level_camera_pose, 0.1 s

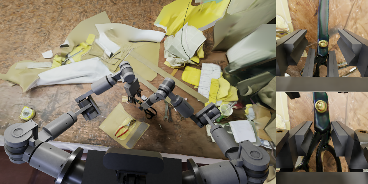R 58 1154 441, -22 96 20, 68 0 73, 28. L 15 1139 476, 20 97 -15, 59 0 80, 46. Camera 1257, 2 91 42, 100 -2 0
R515788360478596520568500573028 L504785369520597485559500580046

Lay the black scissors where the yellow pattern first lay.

R514787360478595520568500574016 L504785368520597485560500580045
